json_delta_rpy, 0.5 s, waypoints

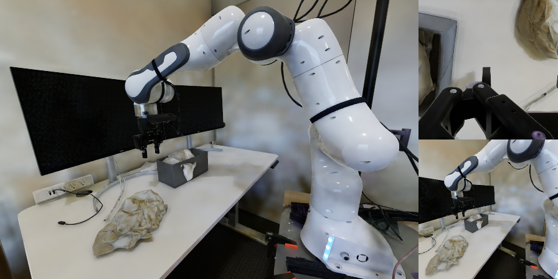R 666 29 214, -1 1 -100, 2 100 1, 66. Camera 121 523 430, 44 -87 -22, -89 -45 -3

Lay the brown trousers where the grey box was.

{"arm": {"position": {"x": -70.8, "y": 161.9, "z": -11.7}, "rotation": {"roll": -0.5, "pitch": -0.4, "yaw": 13.3}, "grip": 1.00}}
